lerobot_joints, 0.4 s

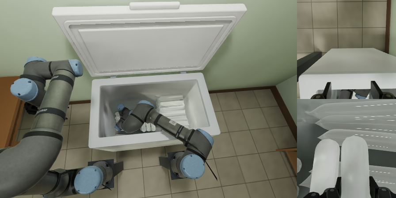R joints -40 -195 -52 -43 105 -133, 416 133 124, -41 -9 -91, -1 100 -9, 44. L joints 93 -79 95 74 90 92, 351 409 910, 0 0 -100, 100 0 0, 64. Camera 78 1 1688, 38 -9 -92, -11 -99 5
{"right_j1.pos": -40.3, "right_j2.pos": -194.9, "right_j3.pos": -51.9, "right_j4.pos": -43.0, "right_j5.pos": 104.8, "right_j6.pos": -132.9, "right_grip.pos": 50, "left_j1.pos": 92.6, "left_j2.pos": -79.1, "left_j3.pos": 95.4, "left_j4.pos": 73.8, "left_j5.pos": 90.2, "left_j6.pos": 92.3, "left_grip.pos": 73}

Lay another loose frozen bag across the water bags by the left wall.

{"right_j1.pos": -40.4, "right_j2.pos": -195.5, "right_j3.pos": -51.2, "right_j4.pos": -43.2, "right_j5.pos": 105.1, "right_j6.pos": -132.5, "right_grip.pos": 63, "left_j1.pos": 92.6, "left_j2.pos": -79.1, "left_j3.pos": 95.4, "left_j4.pos": 73.8, "left_j5.pos": 90.2, "left_j6.pos": 92.3, "left_grip.pos": 73}
